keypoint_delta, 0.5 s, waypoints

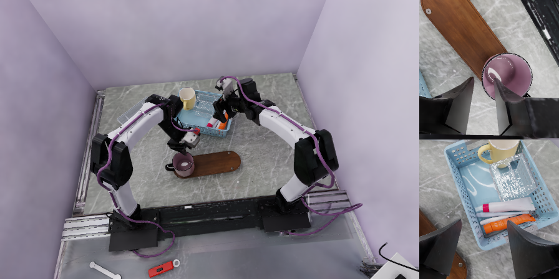R 31 753 549, -70 53 48, 58 3 81, 71. L -103 793 378, 56 75 -37, -49 -6 -87, 34. Camera 940, -1 88 47, 100 2 0

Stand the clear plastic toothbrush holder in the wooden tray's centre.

R480524562502508456464505467 L470470481522507533506499550
